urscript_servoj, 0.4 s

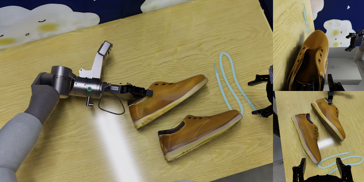R joints -87 66 87 -115 37 9 80, 255 -350 209, 15 60 -79, 97 -24 0, 70. L joints -59 14 93 -45 -98 55 -64, 376 -100 79, -37 -92 -10, -9 -7 99, 30. Camera 104 12 1051, 29 -8 -95, -27 -96 0
servoj([-1.5208, 1.1506, 1.5164, -2.0048, 0.6514, 0.1617, 1.3901]) # right
rq_move(2) # right
servoj([-1.0307, 0.2425, 1.6270, -0.7842, -1.7066, 0.9662, -1.1088]) # left
rq_move(145) # left

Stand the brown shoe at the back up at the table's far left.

rq_move(1) # right
servoj([-1.0389, 0.2521, 1.6295, -0.8010, -1.7239, 0.9716, -1.0929]) # left
rq_move(143) # left
